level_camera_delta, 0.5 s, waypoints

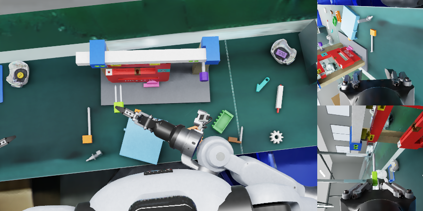R -110 1016 163, -88 19 44, 21 98 0, 12. L -442 1095 84, 66 56 49, -61 79 -7, 56. Camera 1273, 0 99 17, 100 0 0

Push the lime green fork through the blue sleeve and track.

R451454532501503524488 L501500500500500500501
